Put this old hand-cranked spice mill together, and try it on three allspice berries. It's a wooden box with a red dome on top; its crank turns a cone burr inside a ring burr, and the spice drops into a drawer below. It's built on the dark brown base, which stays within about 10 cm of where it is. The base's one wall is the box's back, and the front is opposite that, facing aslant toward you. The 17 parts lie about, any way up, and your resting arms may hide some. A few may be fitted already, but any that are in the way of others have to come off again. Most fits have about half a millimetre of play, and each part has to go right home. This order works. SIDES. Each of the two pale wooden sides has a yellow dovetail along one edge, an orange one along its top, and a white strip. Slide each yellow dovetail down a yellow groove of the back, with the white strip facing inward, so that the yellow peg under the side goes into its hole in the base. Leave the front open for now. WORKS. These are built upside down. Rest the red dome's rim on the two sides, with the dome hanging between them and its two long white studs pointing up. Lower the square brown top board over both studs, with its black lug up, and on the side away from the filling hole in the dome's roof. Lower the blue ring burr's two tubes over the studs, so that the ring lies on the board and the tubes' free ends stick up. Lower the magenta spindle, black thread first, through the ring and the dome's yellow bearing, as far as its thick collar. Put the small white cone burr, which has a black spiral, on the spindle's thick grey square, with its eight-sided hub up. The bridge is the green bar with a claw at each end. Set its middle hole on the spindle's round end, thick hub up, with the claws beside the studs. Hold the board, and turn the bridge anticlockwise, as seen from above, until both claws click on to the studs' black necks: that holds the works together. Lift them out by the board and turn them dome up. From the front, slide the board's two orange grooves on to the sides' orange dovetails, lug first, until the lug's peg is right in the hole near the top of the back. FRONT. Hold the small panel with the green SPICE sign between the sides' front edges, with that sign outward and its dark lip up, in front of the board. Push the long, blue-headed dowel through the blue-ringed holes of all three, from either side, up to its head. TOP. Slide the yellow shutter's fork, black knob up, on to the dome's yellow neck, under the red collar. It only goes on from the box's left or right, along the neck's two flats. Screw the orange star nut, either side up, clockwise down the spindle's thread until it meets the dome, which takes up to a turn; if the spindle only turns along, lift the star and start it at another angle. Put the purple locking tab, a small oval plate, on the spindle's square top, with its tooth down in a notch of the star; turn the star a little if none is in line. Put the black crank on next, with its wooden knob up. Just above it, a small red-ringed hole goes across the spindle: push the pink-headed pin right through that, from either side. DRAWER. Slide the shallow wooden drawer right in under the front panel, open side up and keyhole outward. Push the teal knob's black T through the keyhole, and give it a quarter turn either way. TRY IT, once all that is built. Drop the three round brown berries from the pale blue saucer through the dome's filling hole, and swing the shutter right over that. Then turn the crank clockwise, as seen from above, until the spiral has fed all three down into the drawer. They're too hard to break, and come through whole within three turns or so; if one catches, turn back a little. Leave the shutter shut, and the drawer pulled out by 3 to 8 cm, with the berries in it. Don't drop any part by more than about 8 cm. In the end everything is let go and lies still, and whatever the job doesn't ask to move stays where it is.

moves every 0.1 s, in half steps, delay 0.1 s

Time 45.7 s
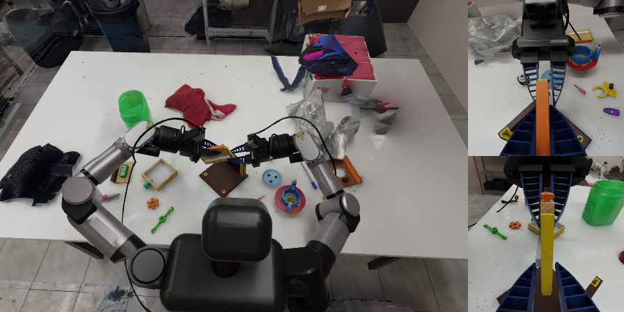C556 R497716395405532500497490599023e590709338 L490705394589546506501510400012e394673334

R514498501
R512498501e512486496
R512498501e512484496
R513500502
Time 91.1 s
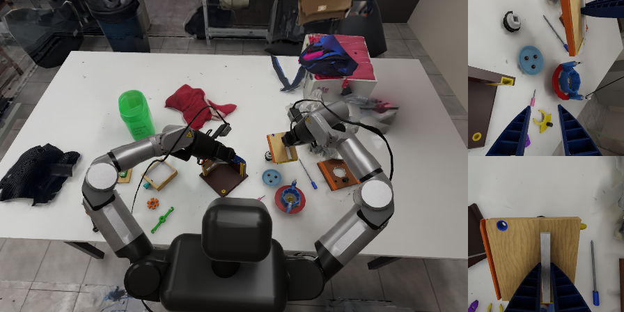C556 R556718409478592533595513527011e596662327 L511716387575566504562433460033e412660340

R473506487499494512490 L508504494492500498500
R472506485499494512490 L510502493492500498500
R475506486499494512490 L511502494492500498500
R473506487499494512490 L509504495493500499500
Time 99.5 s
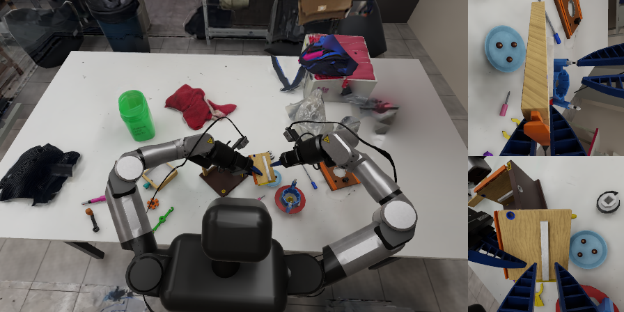C556 R542721388442579521578546543022e609668314 L529729380579560490557421477012e424669350

hold
hold
L485484510514508501490
L471470522528516501490
L466460529532520501490
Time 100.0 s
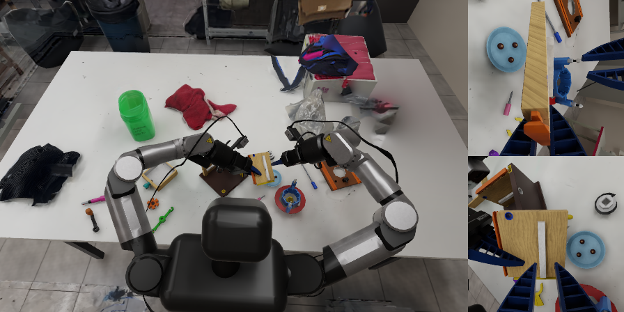C556 R542720388442578522578546543022e609668314 L527727381578562490557423470012e423668350

L468460526532520501490
L472462524532518501490
L472464524532518501490
L471466522532520501490
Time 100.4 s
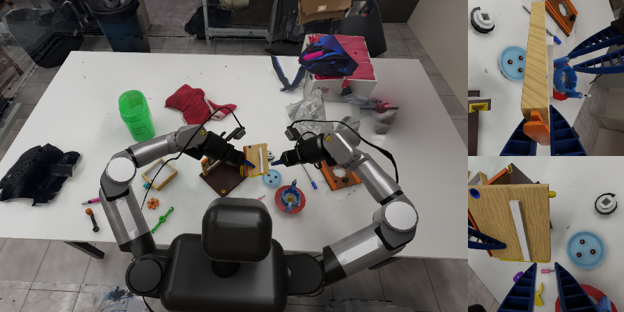C556 R542720388442578522578546543022e609668314 L521720386576564494551434445012e420666347

L473466521532520501490
L475468520530520502490
L476468519531520504490
L476470519531522504490
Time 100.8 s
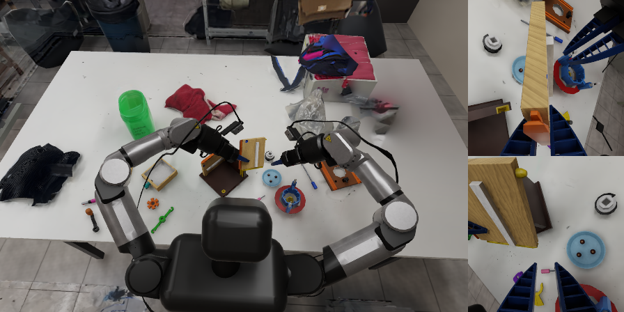C556 R542720388442578522578546543022e609668314 L515715390574567497542450424012e418665346

L477470517530522502490
L480474517530520502490
L479476516530520505490
L480476513530522505490
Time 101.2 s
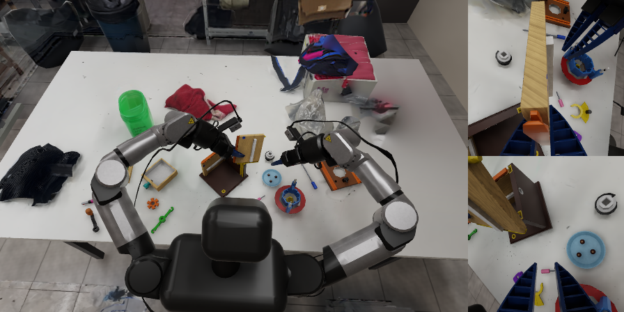C556 R542720388442578522578546543022e609668314 L511710393572569501530470409012e417663345

L482476514530522505490
L482478514530522505490
L483478511530522505490
L483480511528522506490
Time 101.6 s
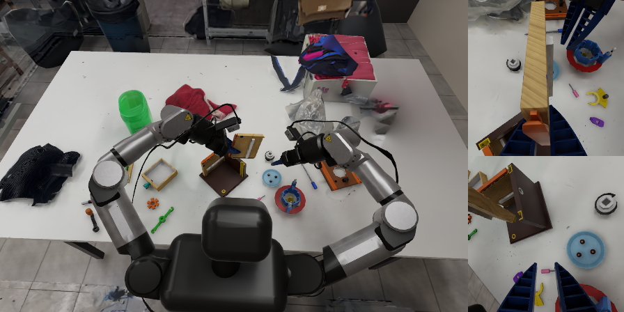C556 R542720388442578522578546543022e609668314 L507706396570572504514492401012e416662344

L485482510528524506490
L487482509528524506490
L487484509529522507490
L487484509529522507490
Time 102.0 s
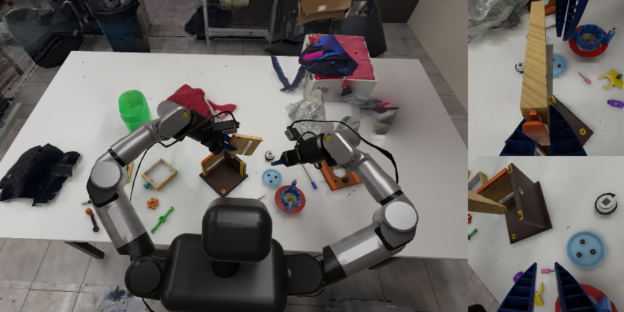C556 R542720388442578522578546543022e609668314 L504703398567574507497512401012e416662343

L488484507529524507490
L487486505527524508490
L487486505527524508490
L489488506526524507490
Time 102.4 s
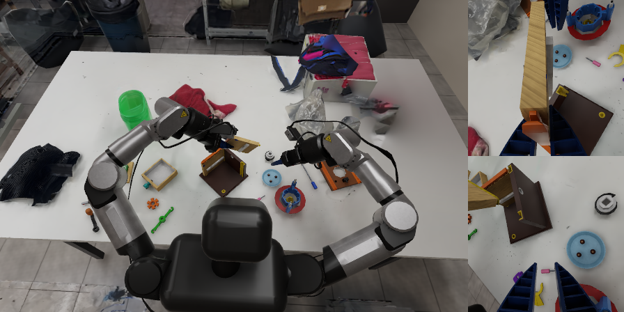C556 R542720388442578522578546543022e609668314 L502701399564576511478532408012e415661343

L489488506526524507490
L489490506525526509490
L490490503526526511490
L491490505525524509490
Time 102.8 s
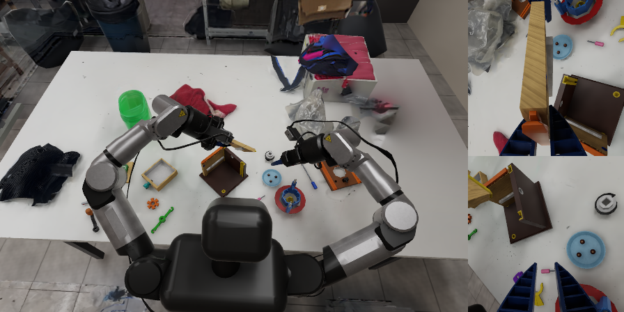C556 R542720388442578522578546543022e609668314 L499699400562577514460546421012e415661342

L492490502525526509490
L490490503525524509490
L492492502524524510490
L492492502524526512490
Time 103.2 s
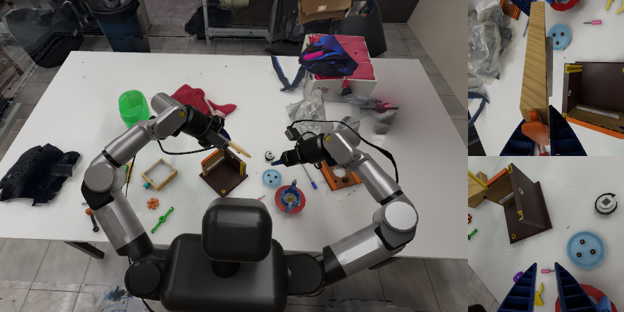C556 R542720388442578522578546543022e609668314 L498698401559579517443556440012e414660342

L492492502524526512490
L496494500524526512490
L496496500524526512490
L496496500524526512490
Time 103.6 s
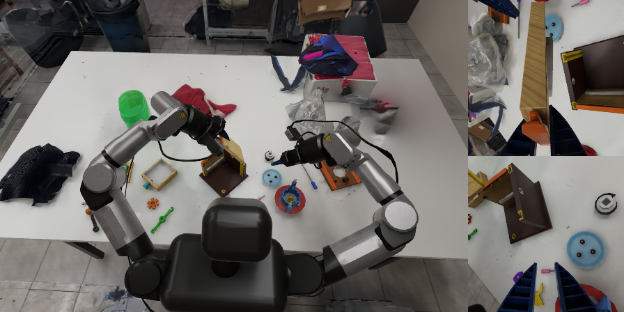C556 R542720388442578522578546543022e609668314 L497697401556581521428559463012e414660341

L496496497523526513490
L498498496523526513490
L501500497523528513490
L503502496523528513490e502486490
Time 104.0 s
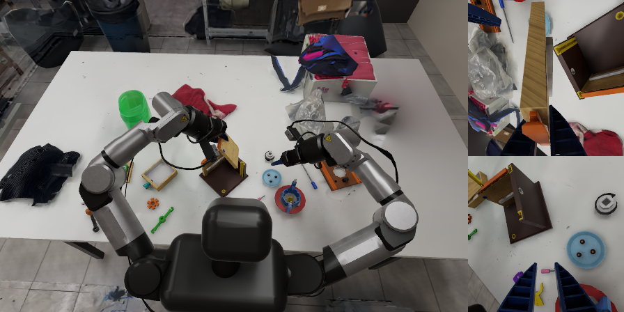C556 R542720388442578522578546543022e609668314 L496697401552582524418556488012e414659341

L502502495521526514490e502486490
L501506493521526514490
L503506494522526516490
L508508494521526514490
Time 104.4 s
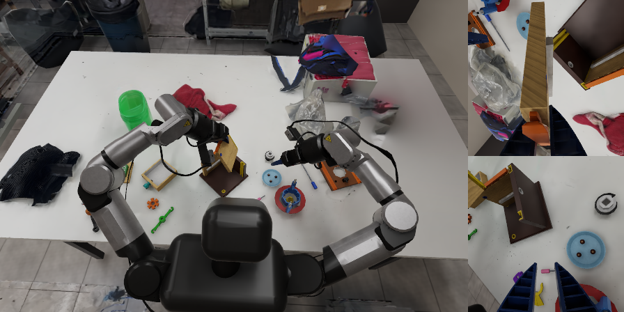C556 R542720388442578522578546543022e609668314 L496698400549583527413547513012e414657340

L510510493521528514490
L512512489522528516490
L513514486520528517490
L517516484520528517490
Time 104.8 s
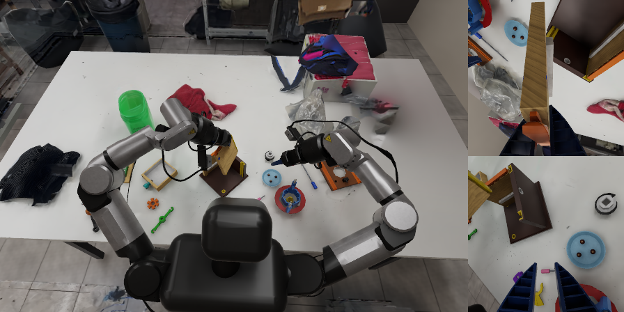C556 R542720388442578522578546543022e609668314 L498700398545584531413533536012e414657340

L518516486519526515490
L511510492512518510490
L511510492509514509490
L513512491512516510490
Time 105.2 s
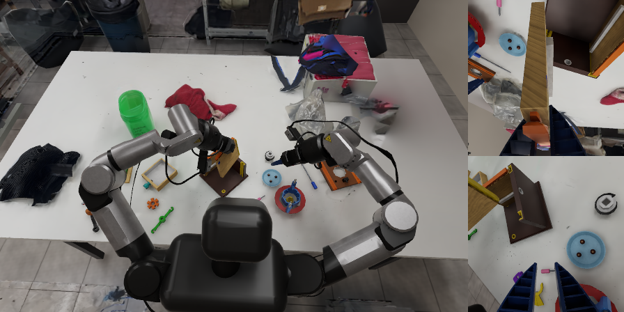C556 R542720388442578522578546543022e609668314 L500703396542584533418521553012e415657340

L514514488512518510490
L508508494508512507490
L508508494506510506490
L508510494506510506490
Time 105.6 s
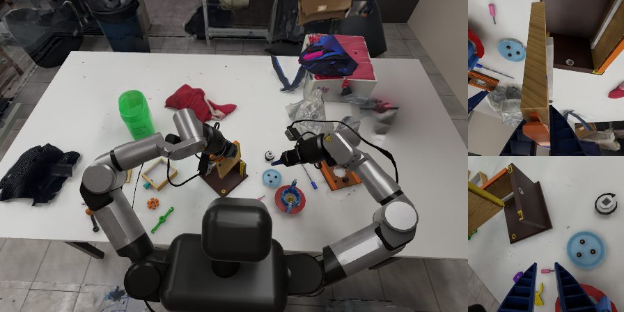C556 R542720388442578522578546543022e609668314 L502706394541584535422512562012e416657340

L510512493506510506490
L508512494506508506490
L506510494506508506490
L507508496506508506490
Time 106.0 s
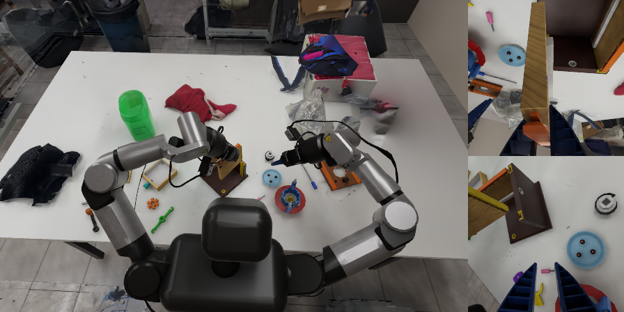C556 R542720388442578522578546543022e609668314 L504708393540585535425508566012e417657341

L505504497504506503490
L504506498
L502508499503502501490
L500508500
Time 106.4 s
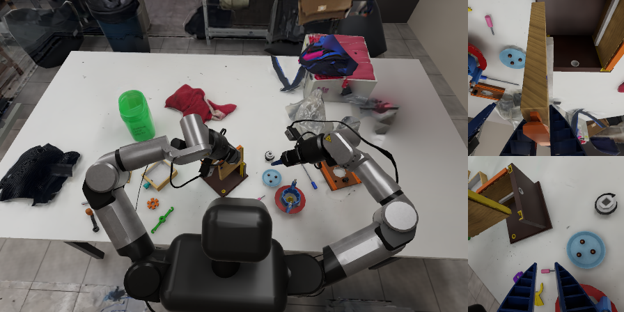C556 R542720388442578522578546543022e609668314 L505709392540585536428504569012e418657341

L500508500501502502490
L500508500
L500510500502502504490
L502510499
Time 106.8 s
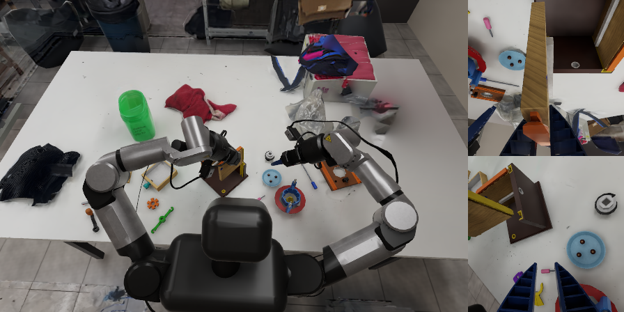C556 R542720388442578522578546543022e609668314 L505710392539585536429503570012e418657341

L502510499501504502490
L502510499
L502510499501502502490
L502508499
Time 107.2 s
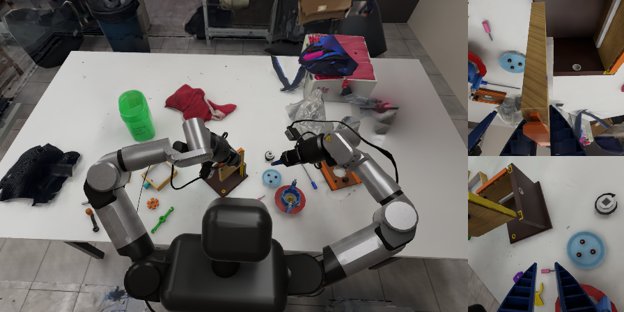C556 R542720388442578522578546543022e609668314 L506712392539585536430501572012e418657341

L500504500
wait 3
L500504500
L498506501
L498506501
